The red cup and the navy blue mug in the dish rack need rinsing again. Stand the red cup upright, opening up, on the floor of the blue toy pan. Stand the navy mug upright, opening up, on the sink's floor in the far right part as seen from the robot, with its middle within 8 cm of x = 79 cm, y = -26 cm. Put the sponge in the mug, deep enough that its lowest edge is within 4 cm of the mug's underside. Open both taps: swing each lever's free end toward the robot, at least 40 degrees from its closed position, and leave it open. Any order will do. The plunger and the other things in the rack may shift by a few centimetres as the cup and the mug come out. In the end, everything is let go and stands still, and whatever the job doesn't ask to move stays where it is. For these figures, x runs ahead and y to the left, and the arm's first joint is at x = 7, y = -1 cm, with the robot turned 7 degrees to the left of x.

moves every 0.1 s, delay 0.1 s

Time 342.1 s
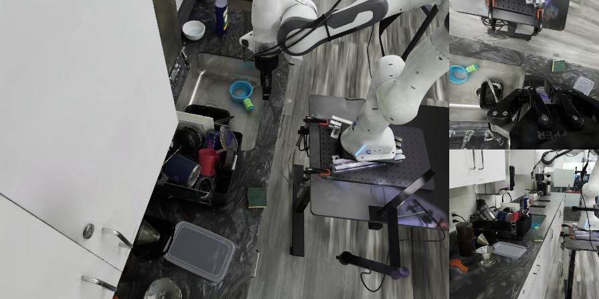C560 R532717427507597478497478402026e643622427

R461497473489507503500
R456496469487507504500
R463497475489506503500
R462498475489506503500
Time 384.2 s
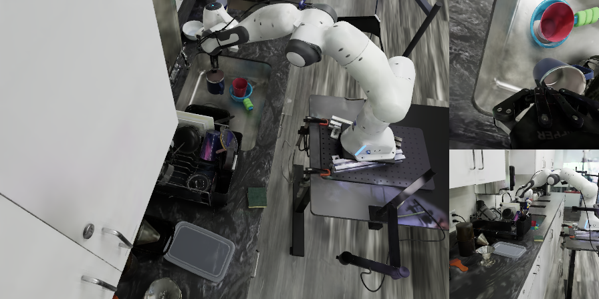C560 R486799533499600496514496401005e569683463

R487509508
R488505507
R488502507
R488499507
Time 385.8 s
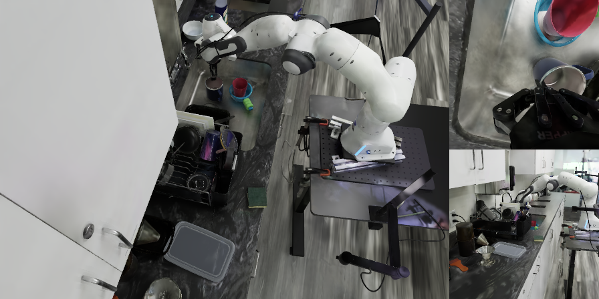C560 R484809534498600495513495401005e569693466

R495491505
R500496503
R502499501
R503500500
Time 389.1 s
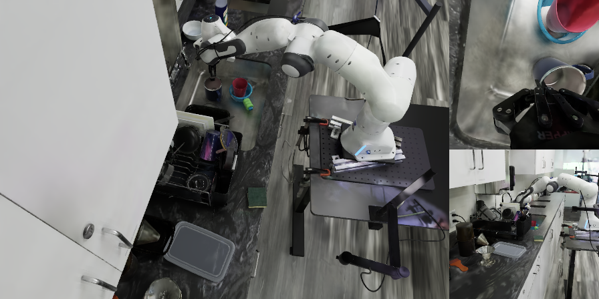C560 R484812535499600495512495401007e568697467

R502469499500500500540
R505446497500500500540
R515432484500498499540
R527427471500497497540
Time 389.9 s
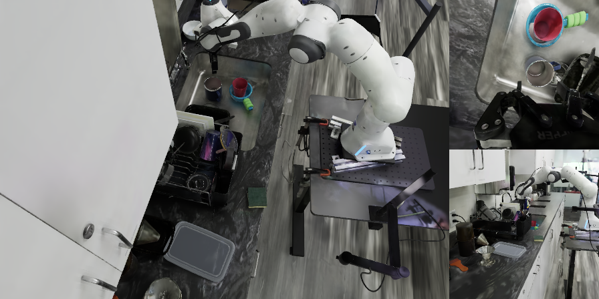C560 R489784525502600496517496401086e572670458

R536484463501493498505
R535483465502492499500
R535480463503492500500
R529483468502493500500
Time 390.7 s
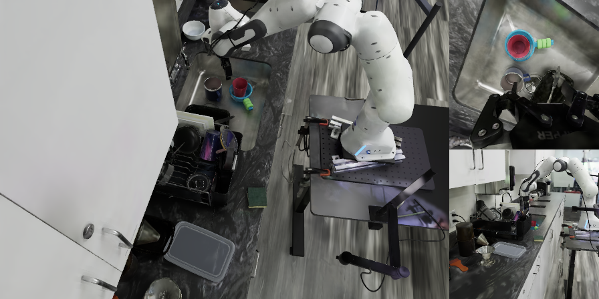C560 R504774506509600499527496404088e582649446

R528480467503493501500
R529480466503493501500
R531478463503493501500
R525482468502495501500
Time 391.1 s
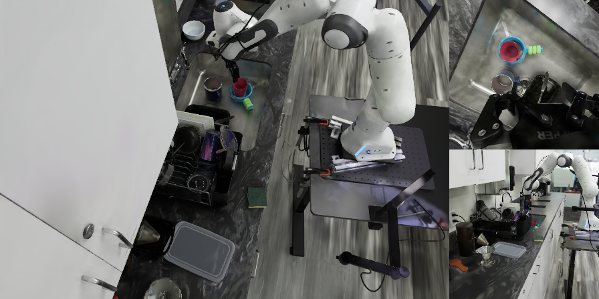C560 R510769499511599501533497406088e588642441

R525481467502495501500
R527480466503494501500
R529478463503494501500
R525482468502495501500
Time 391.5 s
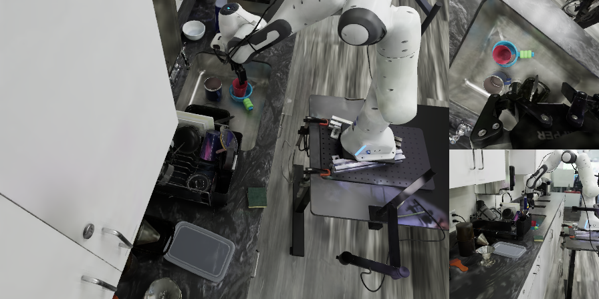C560 R516763490513599503537498407088e595635437

R525480466502494501500
R527479466502494501500
R530478462502493500500
R527481467501495500500
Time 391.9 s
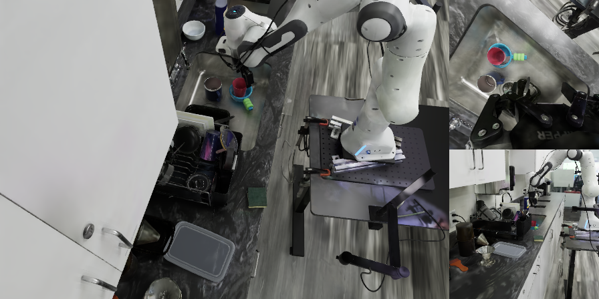C560 R521758482514599506542500409088e605630435

R528480464501494500500
R528480462501494499500
R530479458501493499500
R525483463501494500500
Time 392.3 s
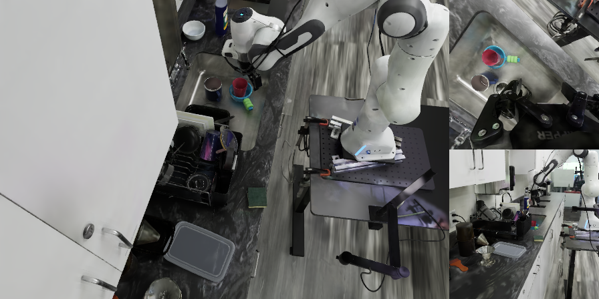C560 R529751472516598508548500412088e615626433

R524484461501492499500
R525486459502491499500
R526487454503490498500
R521490461503492499500
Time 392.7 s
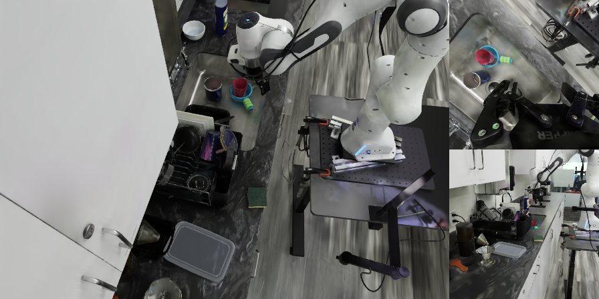C560 R534747461518598511554500416088e624623431

R520492459503491499500
R520494458503490498500
R521496454504488497500
R517497461504490498500
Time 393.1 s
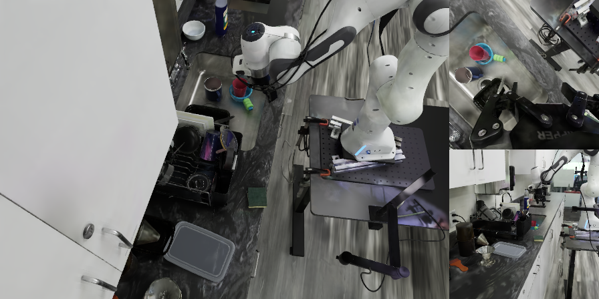C560 R538746451520597515560500420088e629622430

R515500460504489498500
R514503459505488498500
R514505454505486497500
R512505462505488498500
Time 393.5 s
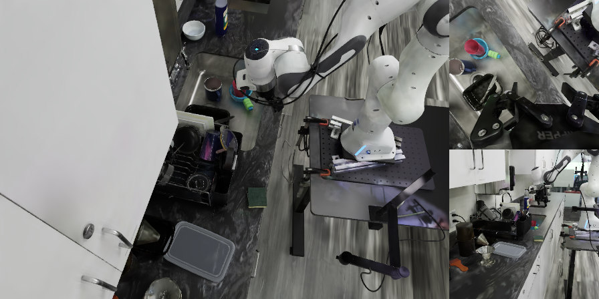C560 R542746437521595523570501428088e631622428

R511507461505488497500
R509510461506487497500
R508513457506486496500
R506514464505488497500
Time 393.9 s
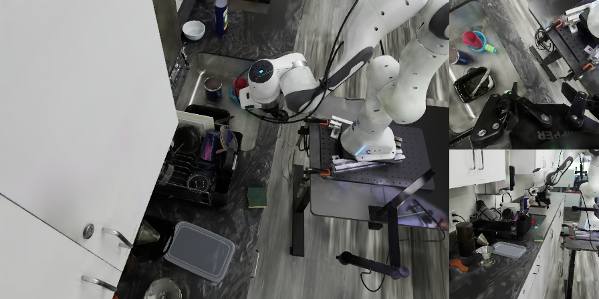C560 R544748427521593529577502436088e630622426

R504517463506488496500
R502518463506487496500
R500519458507486495500
R498516463505488496500
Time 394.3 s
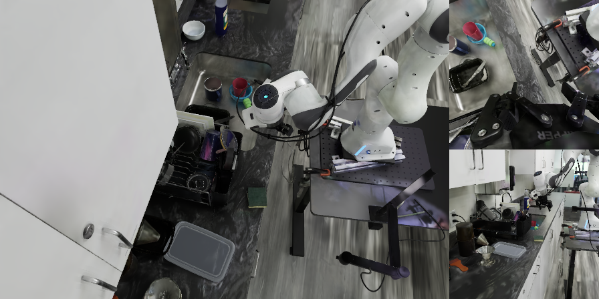C560 R546752416521591536584502446088e626623422

R495517462505488496500
R493518461505488496500
R493520457506487496500
R493518462505489497500
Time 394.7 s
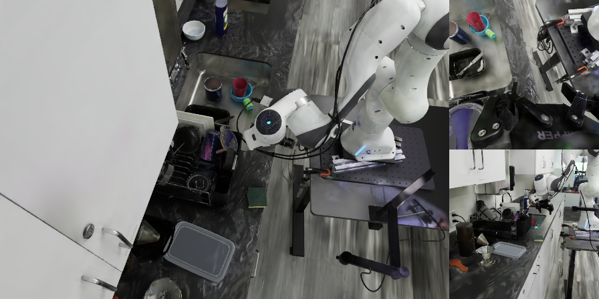C560 R546756406519589542590502456088e620624418

R492520460505489497500
R490521459505488497500
R489522456505487497500
R490520462504489497500
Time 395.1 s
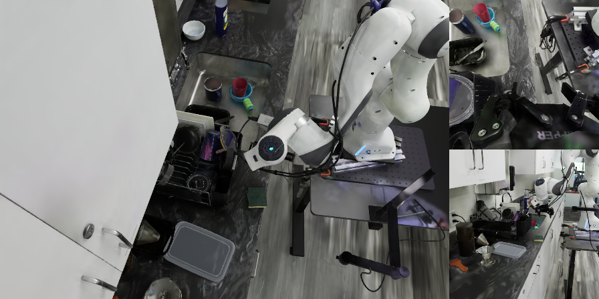C560 R544761393515586549595502468088e612628411

R489522461504489497500
R486524460504489498500
R484526457504488498500
R487523463503490498500
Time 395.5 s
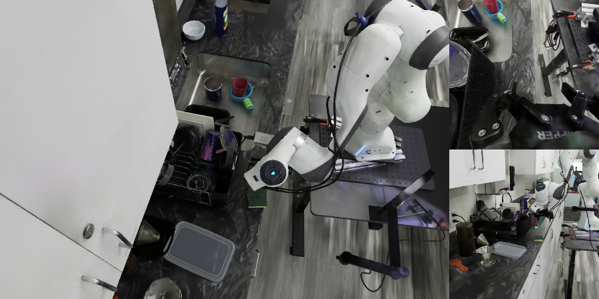C560 R541767383511584553598501478088e605632405

R487525461503490498500
R485526460503490498500
R483527458502489499500
R486524462502490499500
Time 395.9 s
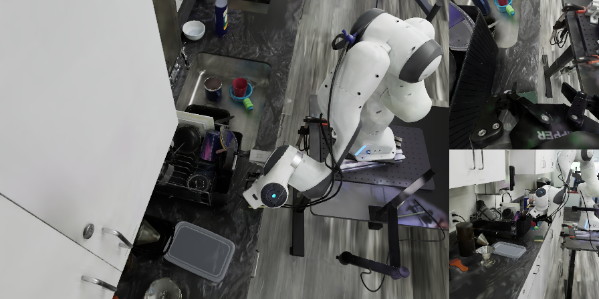C560 R537771375507583556599501487088e599637400

R487523465502491499500
R489521469502492498500
R490519472501493498500
R492517474501494498500
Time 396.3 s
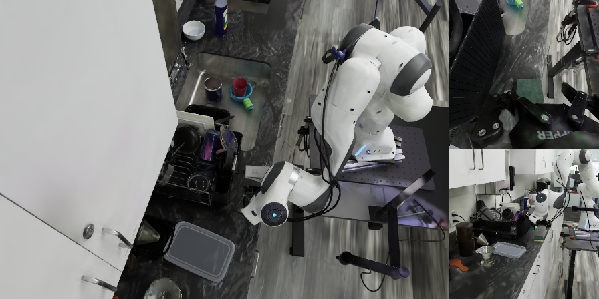C560 R533777367502582558600501494088e594643394

R493515478501494498500
R495513480501495498500
R496511482500495498500
R497511483500495498500
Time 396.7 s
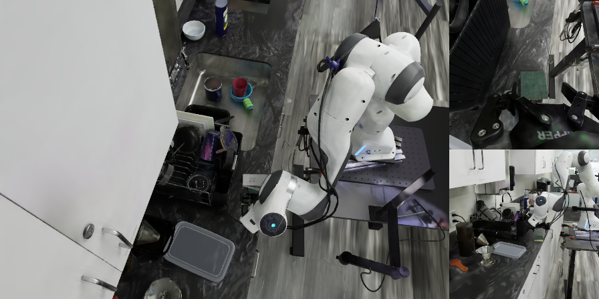C560 R532779363501581559600501497088e592646391

R498510484500495498500
R498510484500495498500
R499509486500495498500
R500508488500496498500
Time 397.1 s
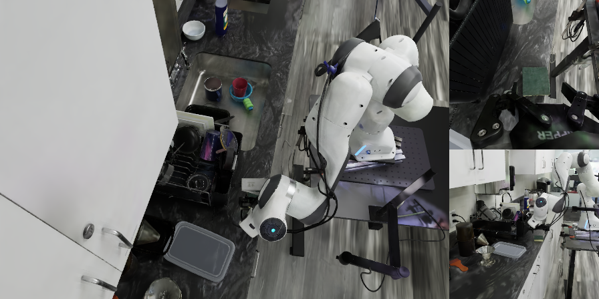C560 R530780361499581559600502499088e591647390

R501507490500496498500
R502506492500497498500
R502505492500497498500
R503505492500497498500
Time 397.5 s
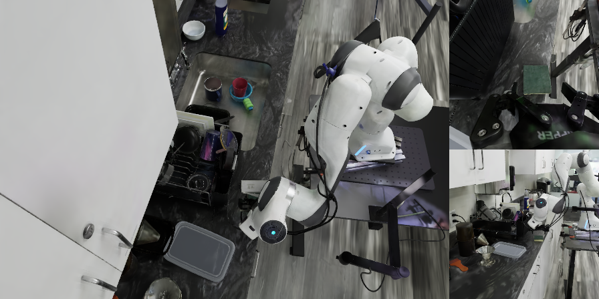C560 R530781360499581559600502499088e591648389

R502505493500497498500
R501504496
R500502498
hold
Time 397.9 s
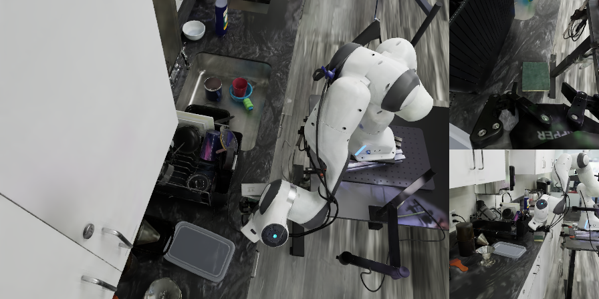C560 R531782358499581559600500502088e590649388

hold
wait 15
R501508502
R501516503499501500500
R501521504
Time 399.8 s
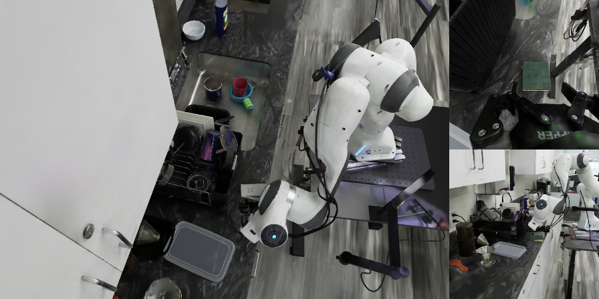C560 R531783359499581559600499502088e589650388

R501525503499502500500
R500525502
R498524500
R497522499498501502500
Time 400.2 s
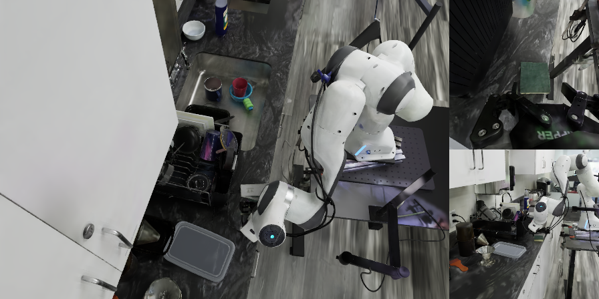C560 R532787360501580560600498501088e588652388

R496520499498501502500
R495519499498501503500
R495519499498501503500
R495516498498501503500
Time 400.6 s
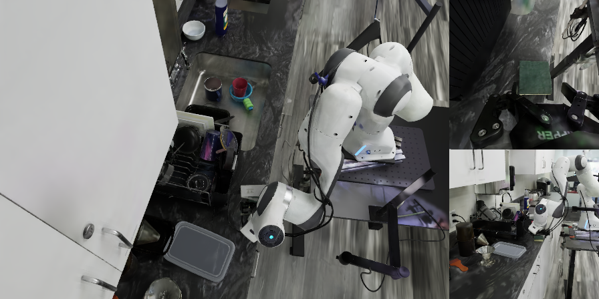C560 R532790361502580560600498501088e587653387

R495514497498501502500
R495512496498500502500
R495510496497500502500
R494510496497500503500
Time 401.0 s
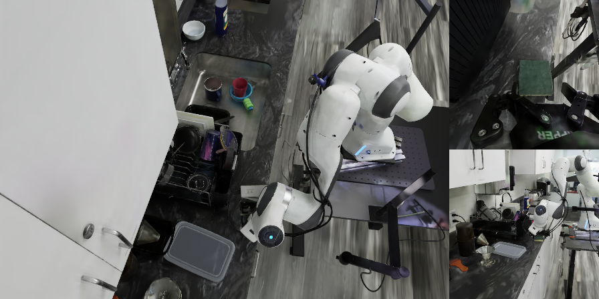C560 R532791361502580560600497501088e587654387

R495510496498500503500
R496508498
R498506499
R499503499
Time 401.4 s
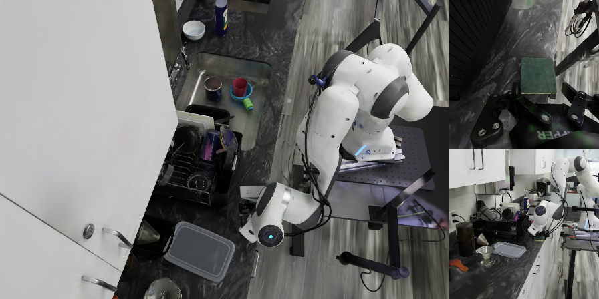C560 R531793361500581559600499501088e586654387

hold
hold
R500498499
hold
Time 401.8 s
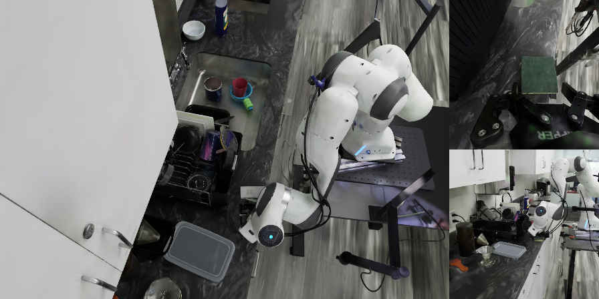C560 R531794361500581559600500501088e586655387

hold
hold
hold
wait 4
R501499500500500499460
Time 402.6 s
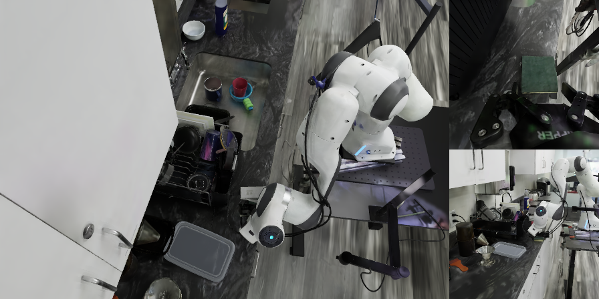C560 R531794360499581559600500501088e586655386

R501499500500500499460
R501499500500500499460
R501499500500500499460
R501499501500500499460
